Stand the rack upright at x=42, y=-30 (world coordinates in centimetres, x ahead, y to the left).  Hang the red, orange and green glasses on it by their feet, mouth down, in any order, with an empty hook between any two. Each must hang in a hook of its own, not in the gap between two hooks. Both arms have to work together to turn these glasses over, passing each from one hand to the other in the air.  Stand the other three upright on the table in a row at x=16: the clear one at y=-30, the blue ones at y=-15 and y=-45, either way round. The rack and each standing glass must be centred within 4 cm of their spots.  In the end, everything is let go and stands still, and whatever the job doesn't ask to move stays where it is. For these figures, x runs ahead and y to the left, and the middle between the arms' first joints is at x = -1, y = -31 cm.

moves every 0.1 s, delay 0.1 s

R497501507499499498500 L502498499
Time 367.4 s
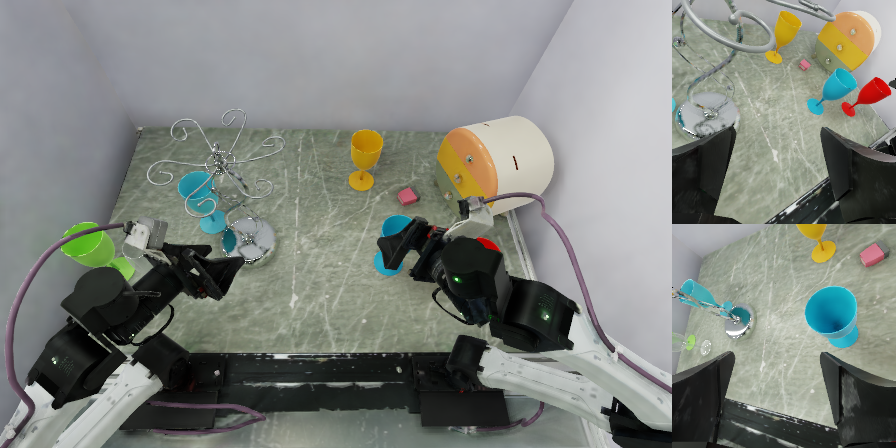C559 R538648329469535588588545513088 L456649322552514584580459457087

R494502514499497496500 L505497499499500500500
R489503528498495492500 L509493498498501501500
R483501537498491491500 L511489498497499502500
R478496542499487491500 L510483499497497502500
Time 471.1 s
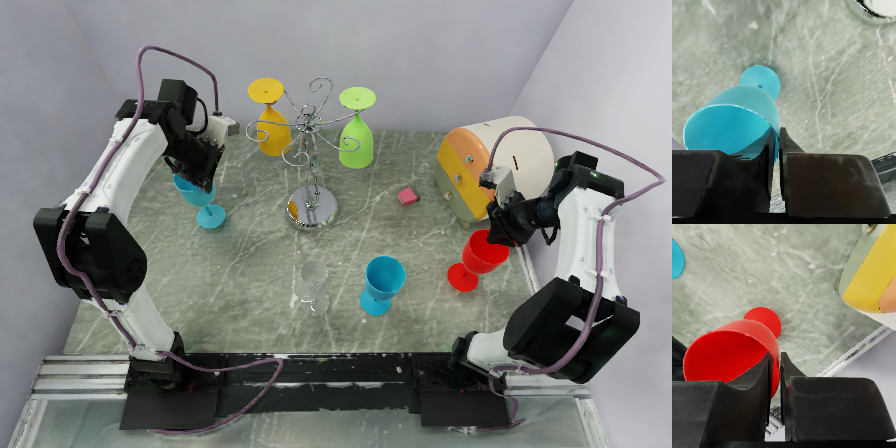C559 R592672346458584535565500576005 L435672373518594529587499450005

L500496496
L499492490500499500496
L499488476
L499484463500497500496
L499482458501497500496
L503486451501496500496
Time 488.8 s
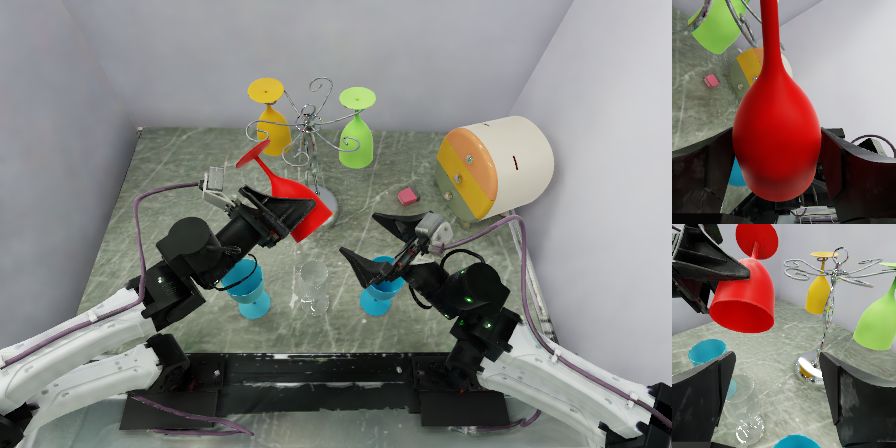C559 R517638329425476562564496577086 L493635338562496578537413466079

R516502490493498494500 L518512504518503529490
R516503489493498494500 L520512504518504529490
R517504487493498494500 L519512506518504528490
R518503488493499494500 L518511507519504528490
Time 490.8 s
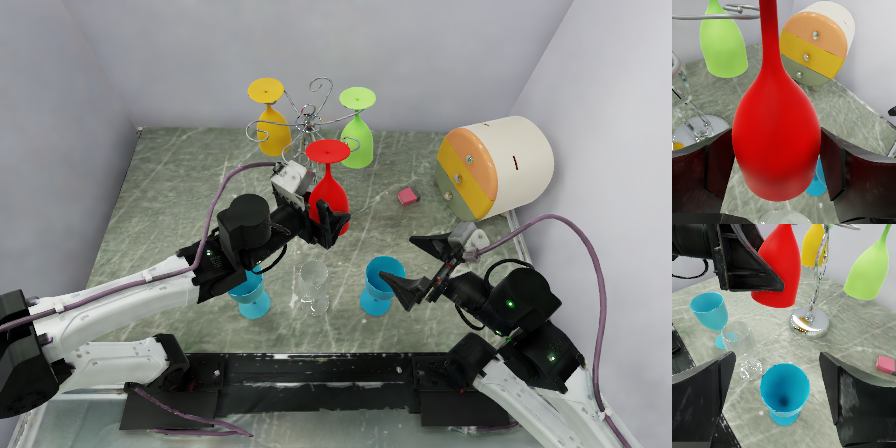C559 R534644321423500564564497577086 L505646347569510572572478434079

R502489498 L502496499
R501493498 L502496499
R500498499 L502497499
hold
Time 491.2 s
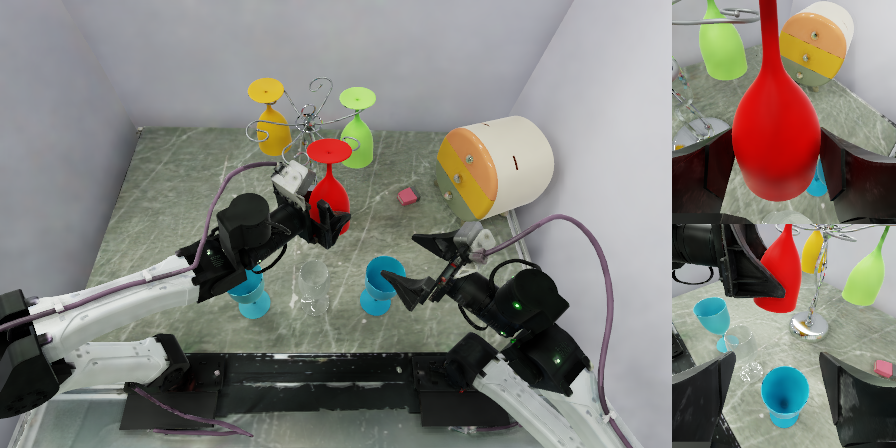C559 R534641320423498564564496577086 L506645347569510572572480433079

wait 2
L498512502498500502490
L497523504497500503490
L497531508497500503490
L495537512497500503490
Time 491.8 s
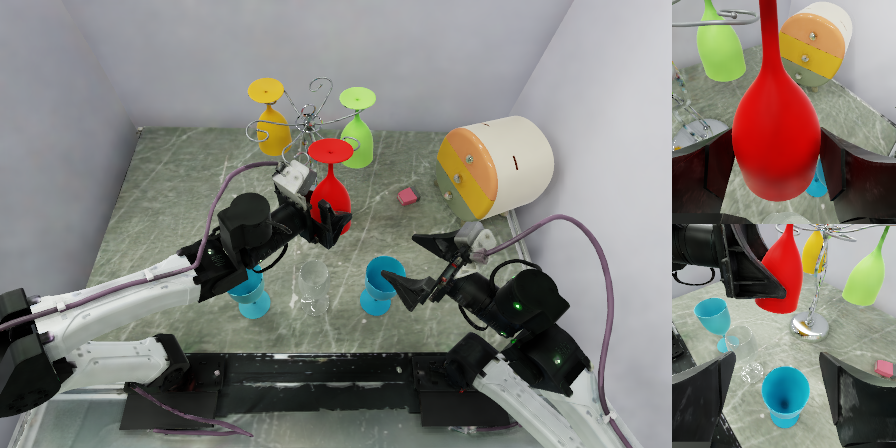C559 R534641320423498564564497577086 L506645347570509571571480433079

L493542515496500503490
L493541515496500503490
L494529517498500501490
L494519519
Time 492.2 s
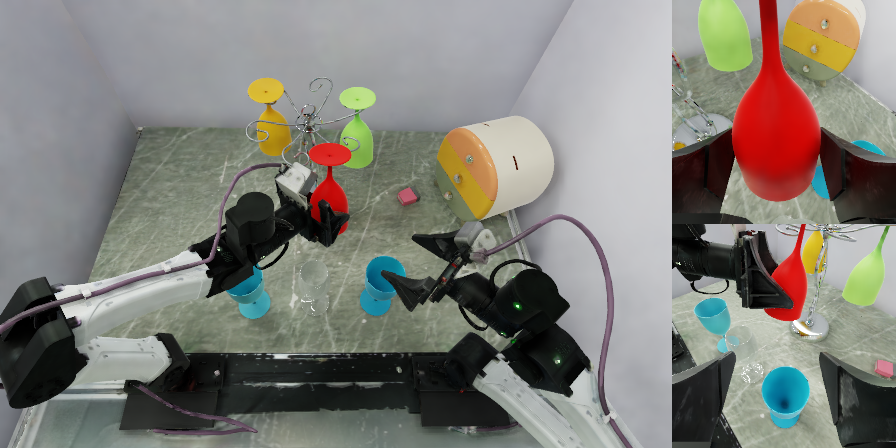C559 R534641320423498564564497577086 L505654352569513571572480434079

L493509523501501499490
L491502526501501499490
L490500525
L490497523
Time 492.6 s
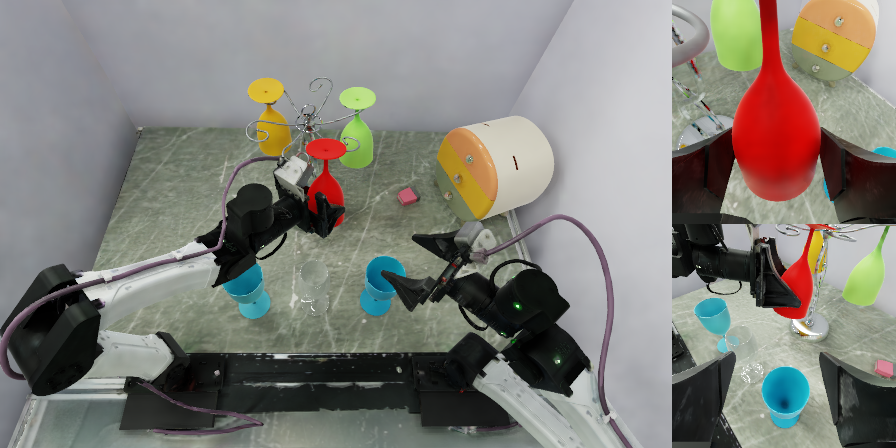C559 R534641320423498564564497577086 L503658360569513572572480434079

L491496517502502498490
L491498513
L490501507
L487502504
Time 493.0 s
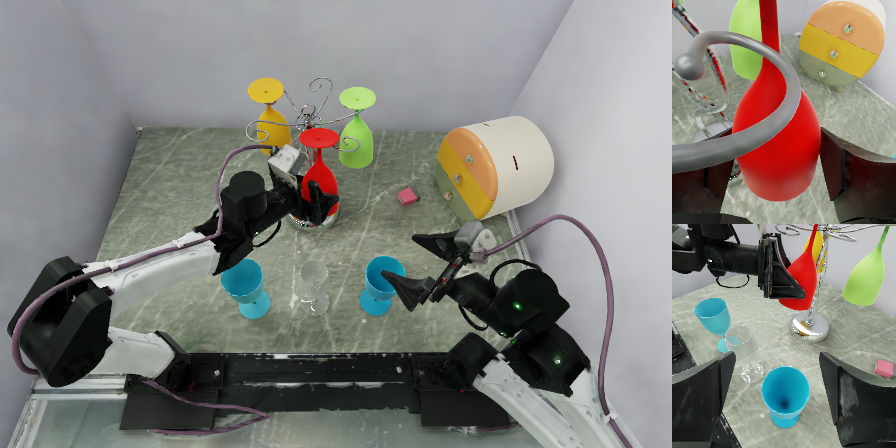C559 R534641320423498564564497577086 L500657365569511571572479434079

L484503500
L482506497
L480506494
L480506492
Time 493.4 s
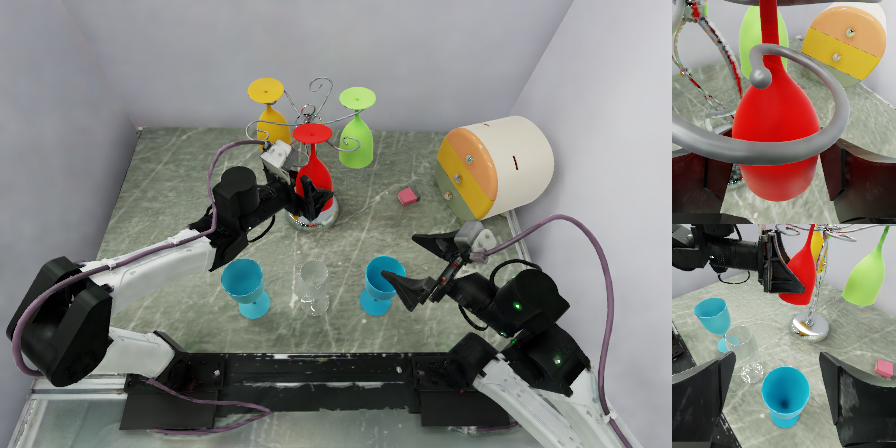C559 R534641320423498564564497577086 L497656367570510571571479433079

L481507491498500502490
L481511490497500503490
L481515488496500504490
L481520487496500504490
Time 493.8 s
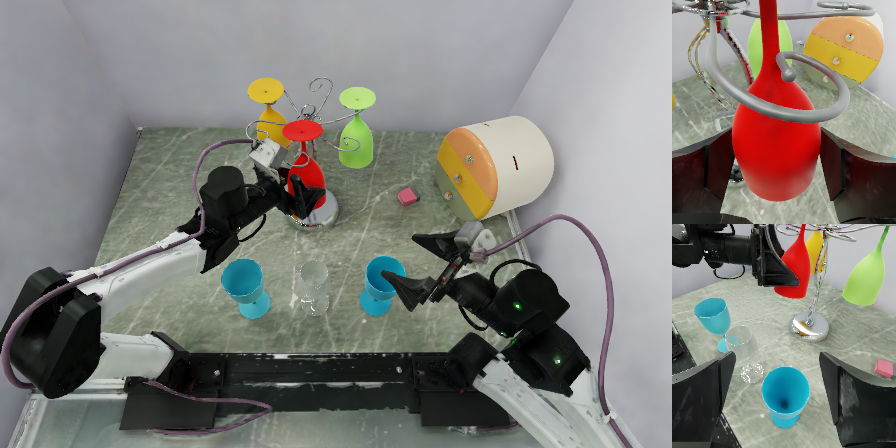C559 R534641320423498564564497577086 L493653367570507571571480432079

L482518486498499504490
L484515486500499504490
L486512485502499504490
L488508484504499504490
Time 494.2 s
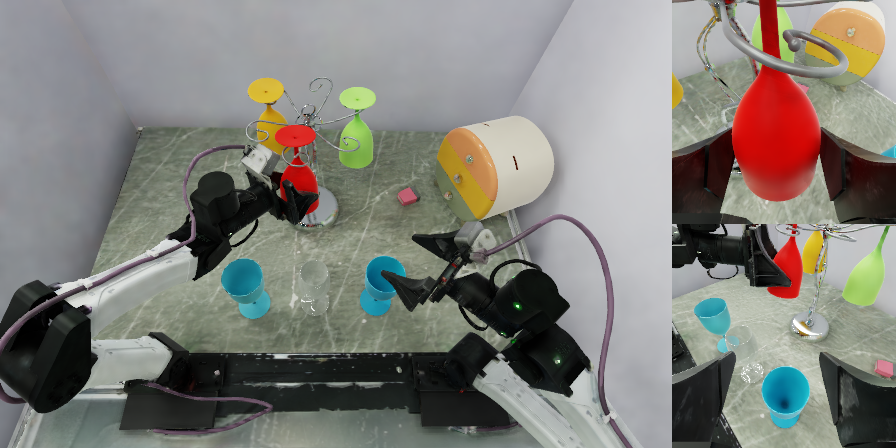C559 R534641320423498564564497577086 L489654364570507571571483432079

L488509484504499504490
L489508484505499504490
L491508484505499504490
L493508484505499504490
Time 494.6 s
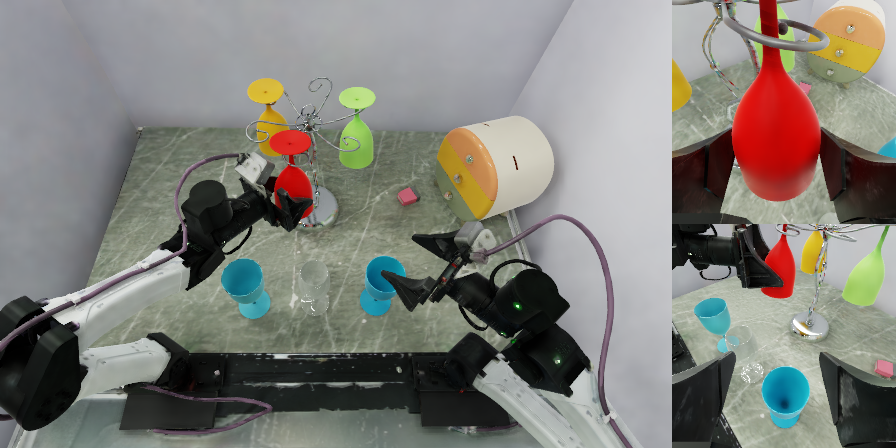C559 R534641320423498564564497577086 L487654361569505572572488432079

L497513486505498504490
L499517488504498504490
L502520492503498504490
L502519496502499503490
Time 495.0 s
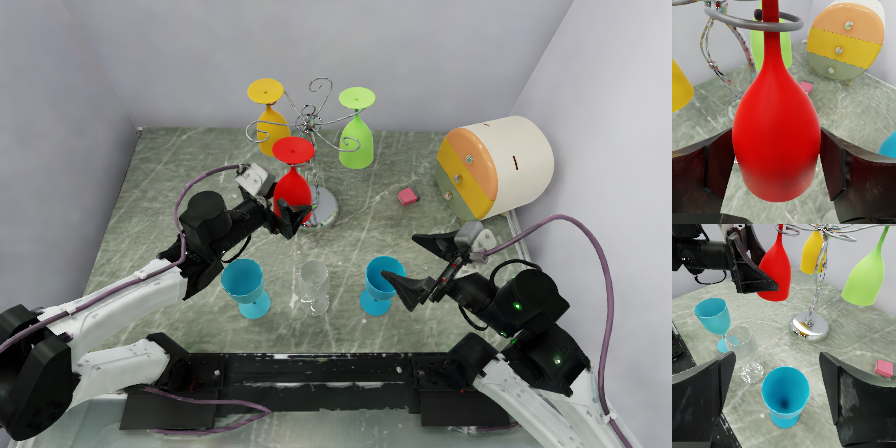C559 R534641320423498564564497577086 L487655358569503572572494431079

L503519500501499503490
L503521500500500503490
L501521502501499504490
L497518503504499504490
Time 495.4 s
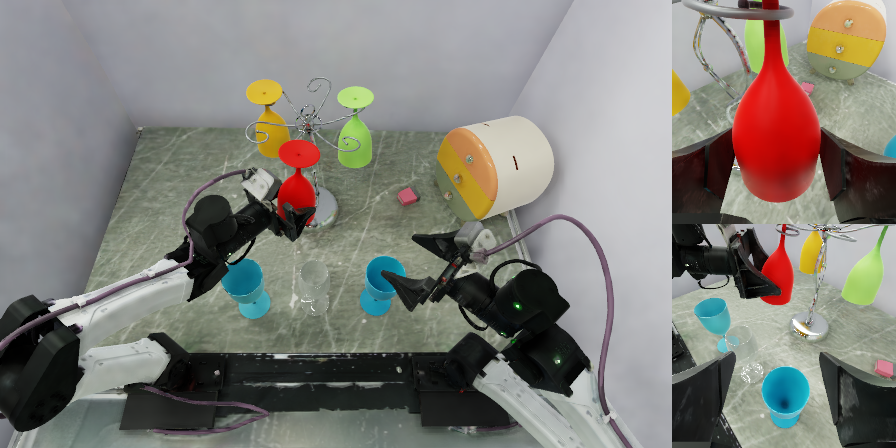C559 R534641320423498564564497577086 L489656359569502572572497431079

L495515504506499504490
L494513504506499503490
L495512501504499502490
L495512500
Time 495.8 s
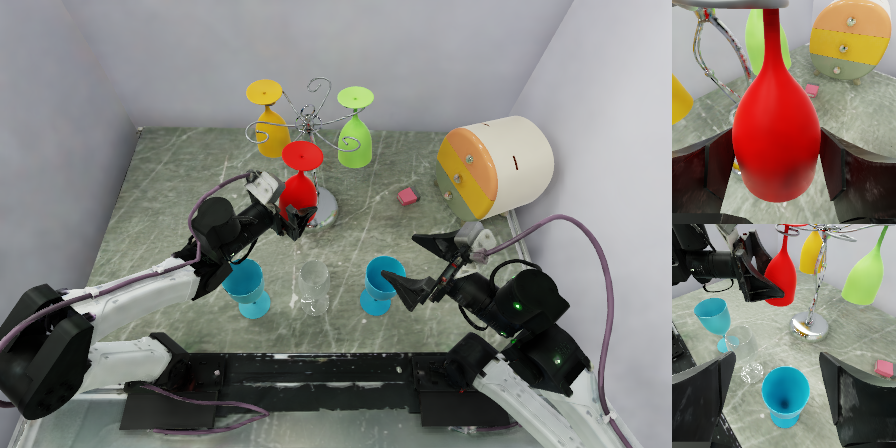C559 R534641320423498564564497577086 L489657360569499572572503431079

L494513498
L494513498
L494515497498499502490
L495516497497499502490
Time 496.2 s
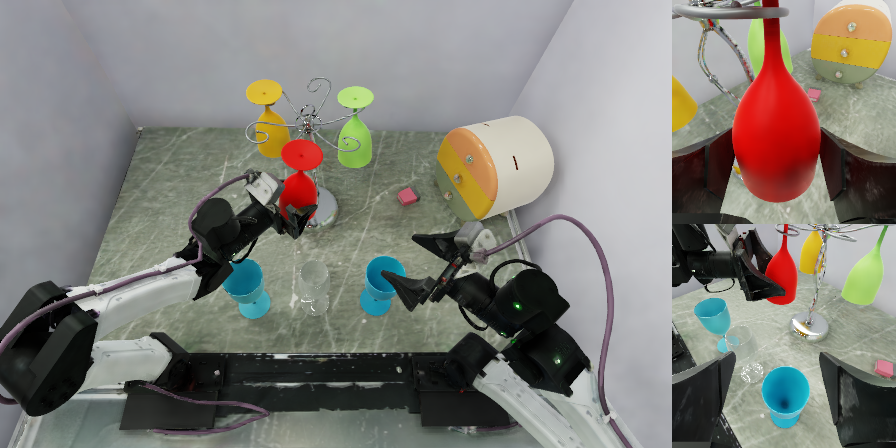C559 R534641320423498564564497577086 L489656361569496572572505431079

L495514497497500502490
L497509498
L498503499
hold
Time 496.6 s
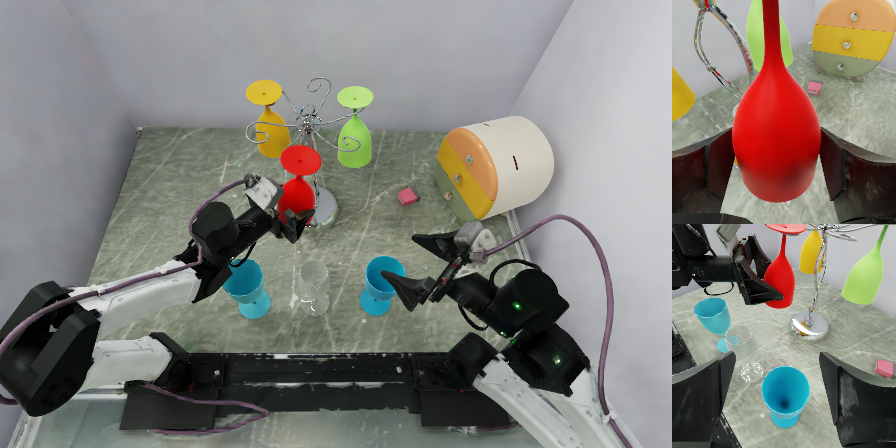C559 R534641320423498564564497577086 L488660360569499572572505431079

hold
hold
L500501500500500500514
L499501500500500500509
L500501500500500501509
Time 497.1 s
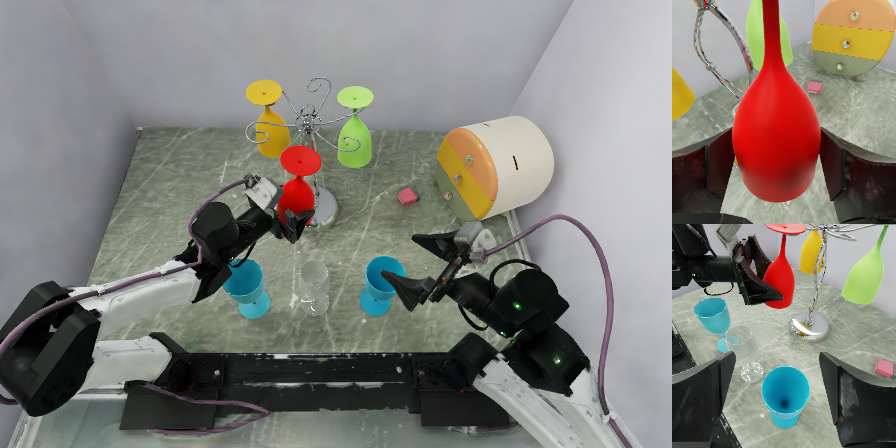C559 R534641320423498564564497577086 L488660360569499572572505431082

hold
hold
hold
hold
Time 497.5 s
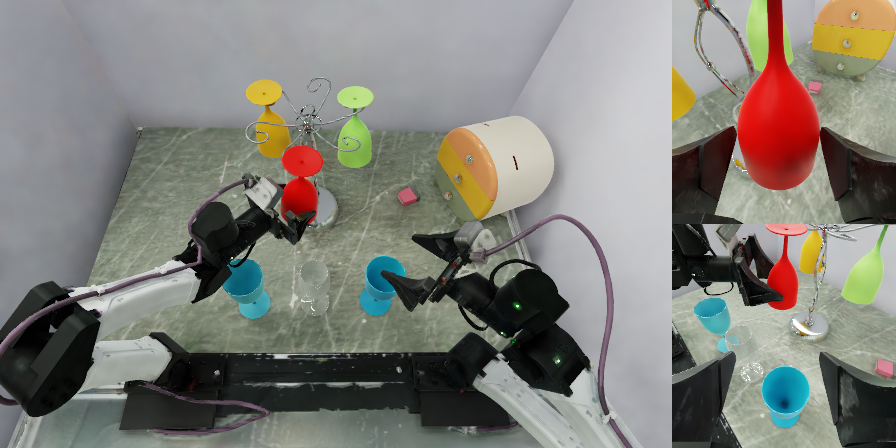C559 R534641320423498564564497577086 L488660360569499572572505431086

L497501497
L494501494498499501500
L486502485497499502500
L478504478495499504500
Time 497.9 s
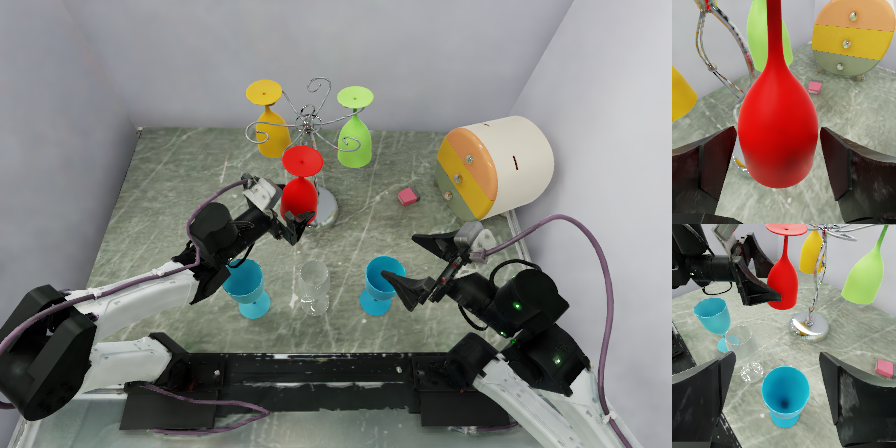C559 R534641320423498564564497577086 L487659359569498572572505431086

L474508475494499505500
L476511476493500505500
L482517480492500506500
L489522486491501506500
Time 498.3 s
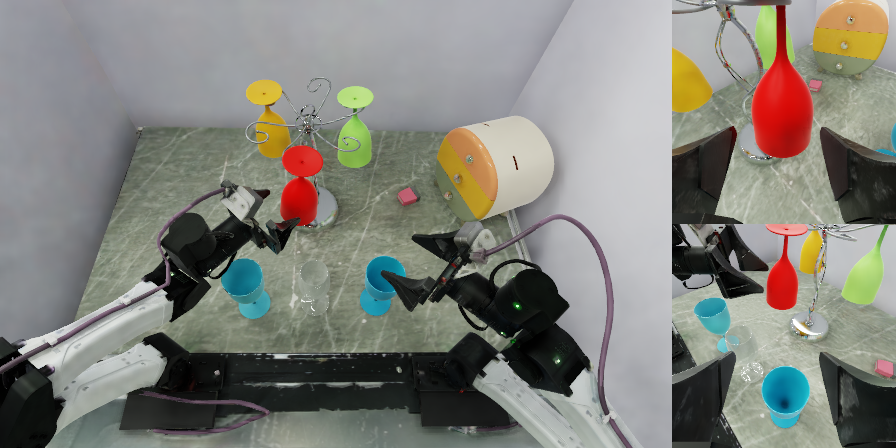C559 R534641320423498564564497577086 L480655352568498573573506432086

L491522489492501506500
L491519490493500505500
L491516491494500504500
L493512491495500503500
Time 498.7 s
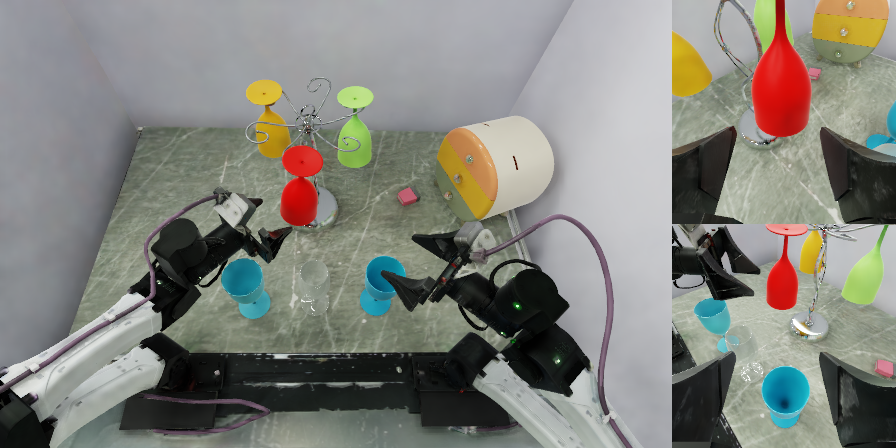C559 R534641320423498564564497577086 L476657348568503573573506432086

L493512493496500502500
L495513495496500502500
L495514495496501502500
L495511495496501502500
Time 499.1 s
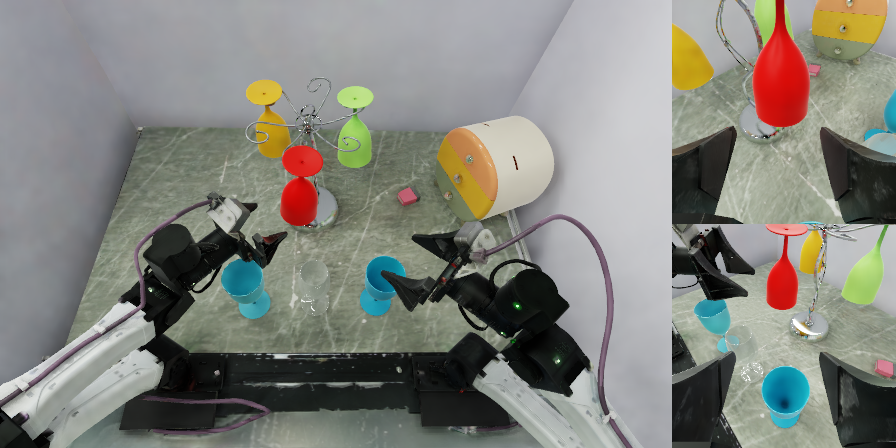C559 R534641320423498564564497577086 L474657345568504573573506432086

L496510496496501502500
L498509497497501502500
L500510499497501502500
L501510500497500502500
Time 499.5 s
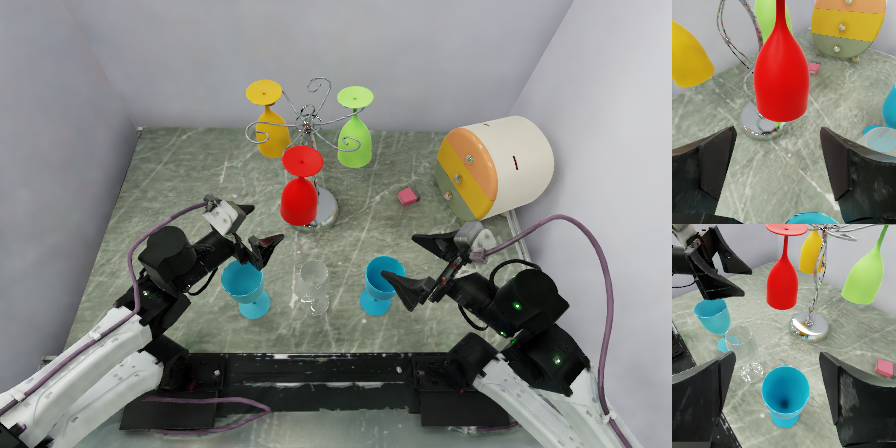C559 R534641320423498564564497577086 L473658344568504573573506432086

L501510500497500502500
L500509501497500501500
L500508501497500501500
L500506500
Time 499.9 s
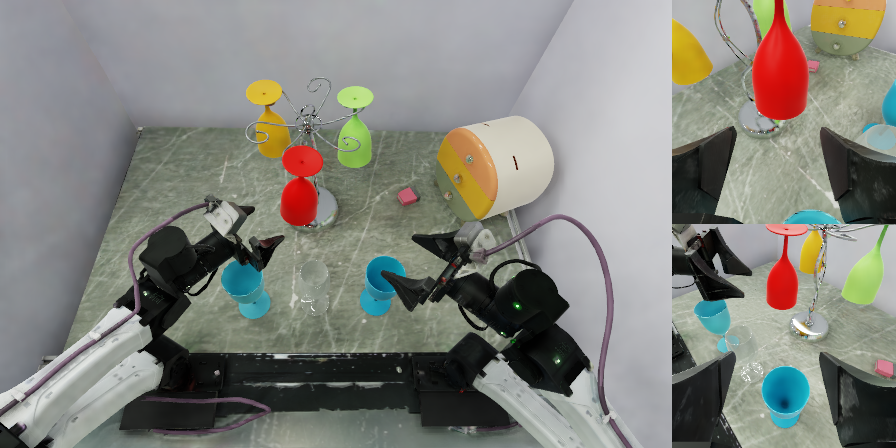C559 R534641320423498564564497577086 L473658344568506573572506431086

L500502500
hold
hold
hold
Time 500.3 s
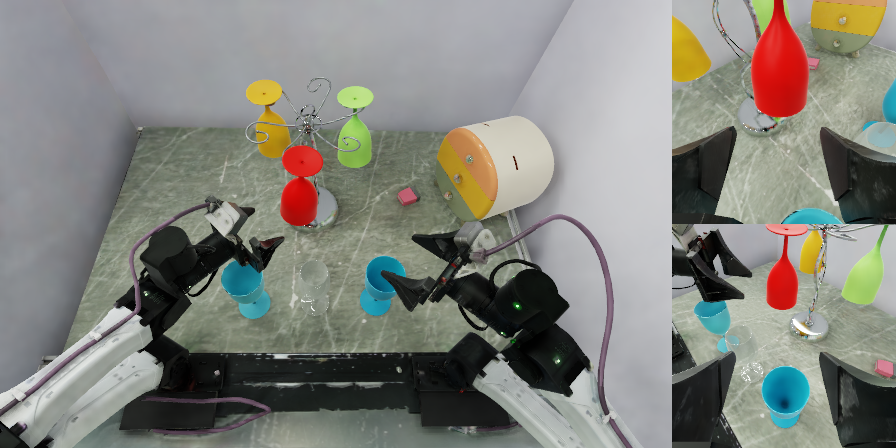C559 R534641320423498564564497577086 L473659344568507573572505431086

hold
hold
hold
hold
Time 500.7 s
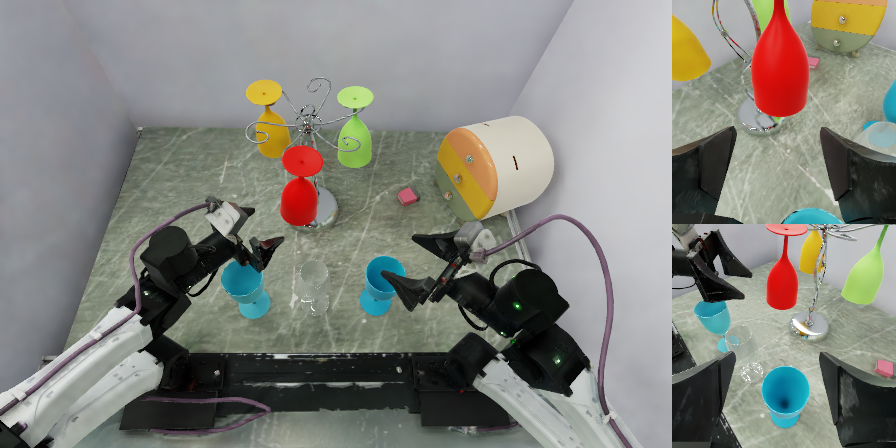C559 R534641320423498564564497577086 L473660344568507573572505431086

hold
hold
hold
hold
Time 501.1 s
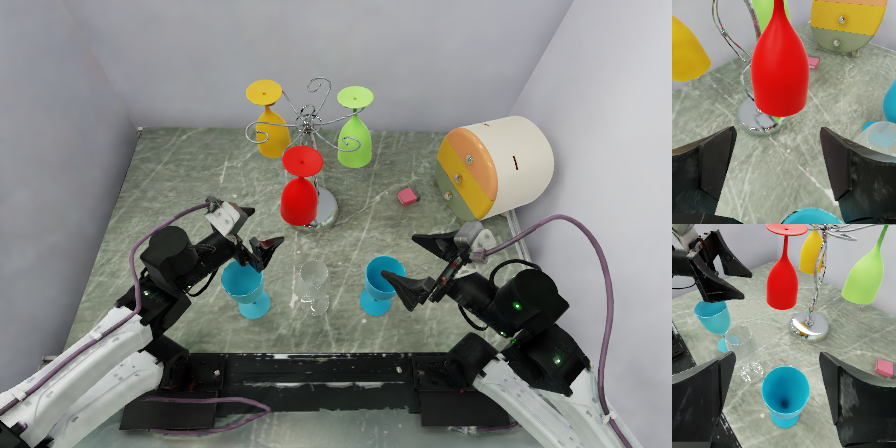C559 R534641320423498564564497577086 L473660344568507573572505431086

hold
hold
hold
hold
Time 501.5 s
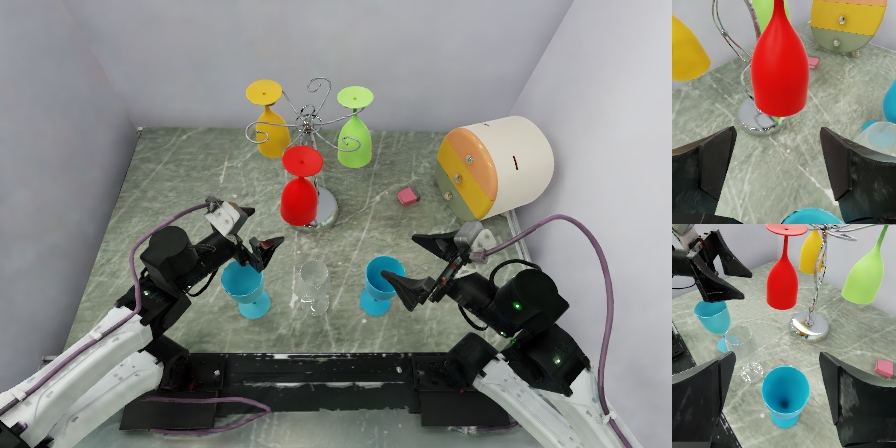C559 R534641320423498564564497577086 L473660344568507573572505431086

done
